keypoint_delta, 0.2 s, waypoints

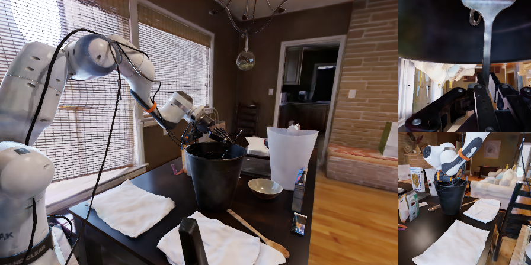R 138 230 829, 75 50 -43, 50 0 87, 12. Camera 541, 0 22 98, 100 -1 0

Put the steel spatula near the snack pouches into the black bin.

R500500500504500506496500493
